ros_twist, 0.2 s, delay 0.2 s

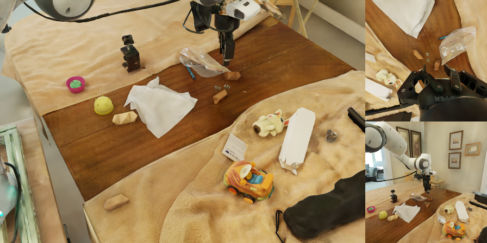R 735 139 110, 3 -1 -100, 34 94 1, 62. Camera 223 -638 777, 30 63 -72, 90 -43 0

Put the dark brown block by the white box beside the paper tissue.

twist: {linear: {x: 0.030, y: 0.002, z: -0.006}, angular: {x: 0.00, y: 0.00, z: 0.00}}
gripper: {position: 0.062}
